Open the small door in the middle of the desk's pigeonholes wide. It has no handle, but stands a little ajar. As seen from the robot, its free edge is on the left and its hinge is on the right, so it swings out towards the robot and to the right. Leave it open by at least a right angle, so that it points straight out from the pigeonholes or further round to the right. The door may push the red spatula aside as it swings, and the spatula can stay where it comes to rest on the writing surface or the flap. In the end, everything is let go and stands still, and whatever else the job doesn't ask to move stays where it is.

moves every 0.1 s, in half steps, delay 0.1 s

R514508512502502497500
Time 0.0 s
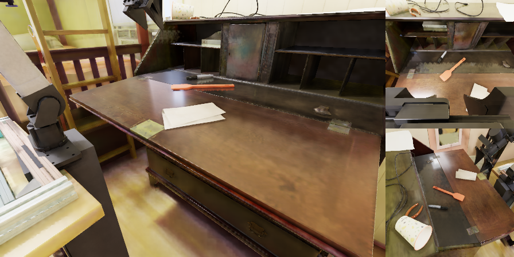C528 R473499413550565557576497435073

R526514524506506494500
R539532536505510491500
R548562541501514494500
R534580529495512502500
R536592530493514505500
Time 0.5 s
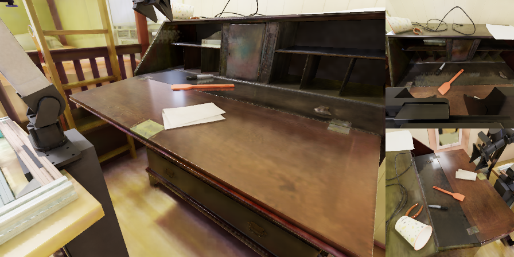C528 R480495421559551562574496433073

R543584538497516501500
R545580542498516499500
R545594539497518501500
R549594539497518501500
R546592537497518501500
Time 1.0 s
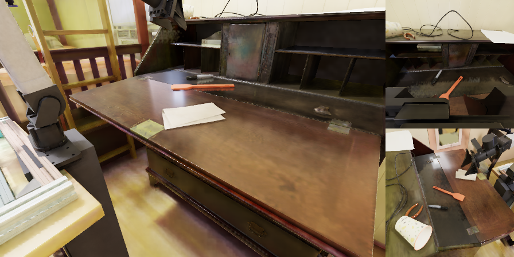C528 R491500431568541561568494427073

R547594538497518501500
R548594541498518499500
R546594537497518501500
R546598537497518501500
R551592540499518497500
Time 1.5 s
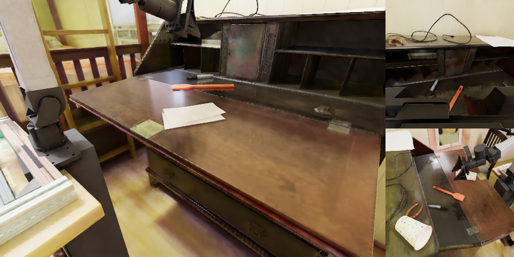C528 R503507442577530557561494421073

R548584541501518498500
R550578542501518498500
R555560549506518494500
R555546549508516491500
R556548548507516492500
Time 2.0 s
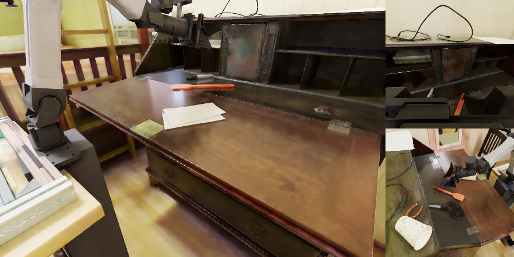C528 R515516452584520551552494415073

R557556549505516491500
R556556548504516493500
R556558548502516492500
R557554549502516492500
R554550547502514492500
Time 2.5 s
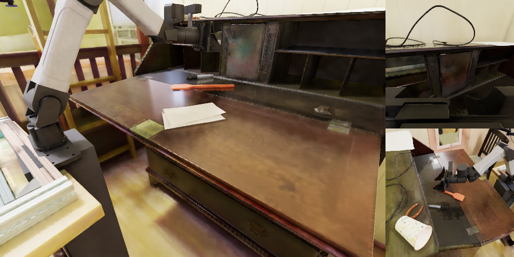C528 R528519463590507544544498410073

R536550530498512496500
R528548523496508500500
R527542522495504502500
R527540525494502503500
R524548518493502505500
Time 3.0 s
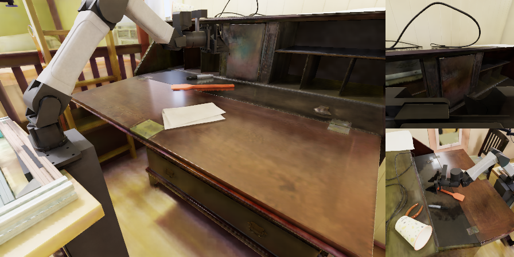C528 R536519470592500540540500408073

R522554515492502507500
R518558513490502506500
R518556513490502506500
R519556511492502507500
R515554506492502507500
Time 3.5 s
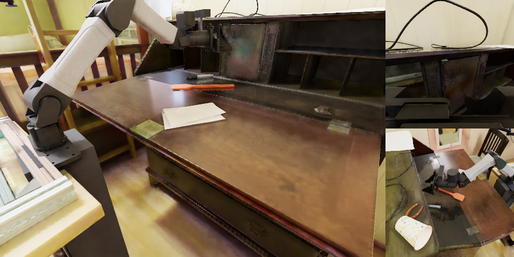C528 R539519474592499540540499408073

R514554503492502507500
R516554504492502507500
R514556503492502507500
R513558501492502507500
R511560497492502507500
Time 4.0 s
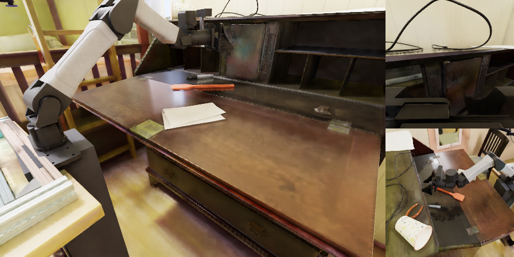C528 R540519475592499540540500408073

R509558496492502507500
R509558496492502507500
R509558496492502507500
R509550496492502507500
R507534495493502505500
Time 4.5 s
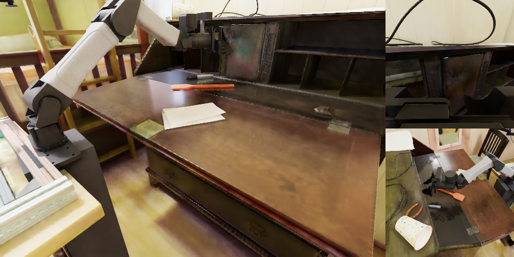C528 R540523476592502540540498408073

R505510496
R504492498
R500488500
R500490500
R500494500
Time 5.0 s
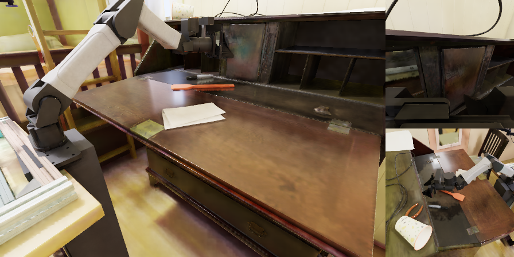C528 R541527475592504539539497408073

R500494500
R498496499
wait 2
R502498497
R506498494
R517498482500504500500
R529498473
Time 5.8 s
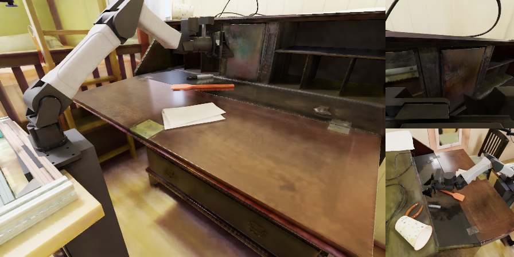C528 R542526475592504539539497408073

R540498463501508498500
R543496460501508498500
R539496464501508498500
R548496456501512498500
R546498455501512498500
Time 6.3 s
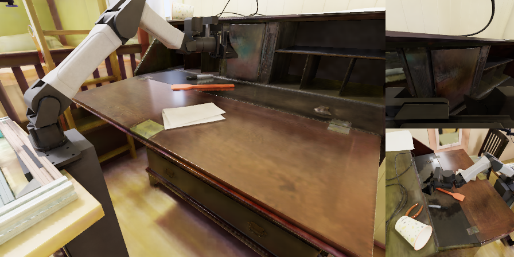C528 R545527472592504538538497408073

R543496456501514498500
R539498451501516498500
R537498447501516498500
R534498444501516498500
R532498440501516498500
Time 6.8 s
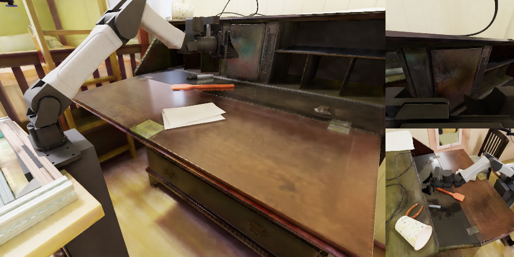C528 R546527472592505539540497408073

R525500431501518498500
R518498423500518500500
R513498408498510503500
R510498398498502503500
R509496386499494502500
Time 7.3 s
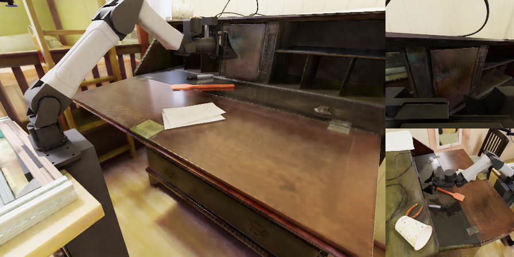C528 R543527469591503542542498409073

R513496376499488502500
R519496366497484501500
R524494360499482502500
R529494381500492500500
R539494378500494500500
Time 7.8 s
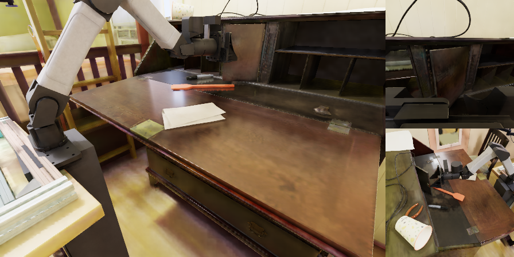C528 R539527455579504561561499420074

R549492369500494500500
R549492376500498500500
R562492374499500497500
R574490369499500497500
R575490375500506496500
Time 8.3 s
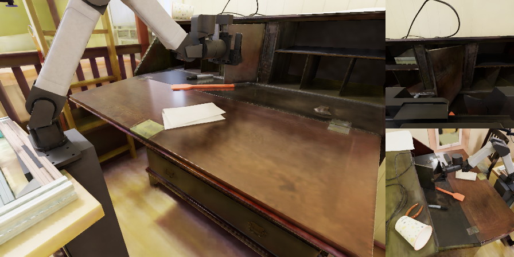C528 R541527443564505576576501436074

R591488379500504496500
R604488389500504496500
R593486417501506494500
R593484438501508489500
R585486459501504489500
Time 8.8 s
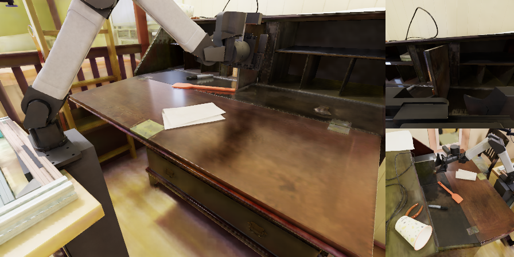C528 R553527422556506582582504443074

R557486493502492492500
R528488516503482495500
R496490516502482497500
R475490507502482497500
R459482484501486498500
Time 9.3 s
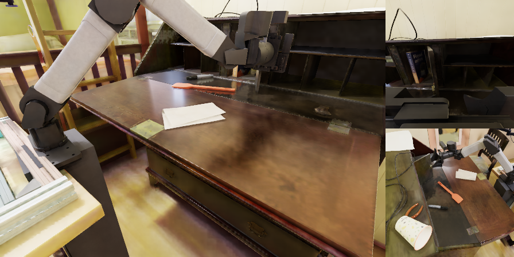C528 R566526415559504581581501441074

R446476462500488500500
R453474464500492500500
R452442450503494495500
R444422445501494494500
R438418451503492495500
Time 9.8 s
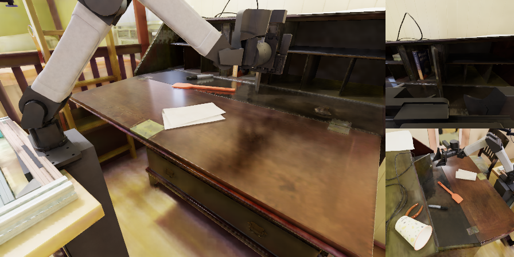C528 R561525408557505582582502443074

R443418459501492494500
R455448479501492498500
R463478497500492500500
R470498504501492503500
R473504503500494504500
